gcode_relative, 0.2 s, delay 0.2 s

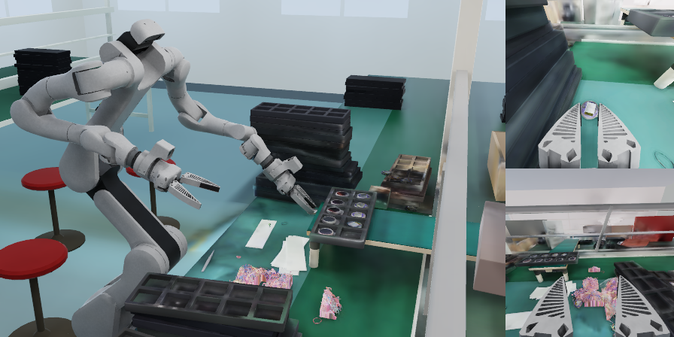R 345 -258 274, 94 -1 -35, -1 -100 -1, 119. L 521 323 19, 71 6 -70, 9 -100 0, 41. Camera 974 -1609 903, -32 88 -34, 94 34 0

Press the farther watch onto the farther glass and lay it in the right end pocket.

T2 G91 G1 X5.9 Y-13.3 Z32.2 A-0.1 B-0.1 C-2.6 S34.1
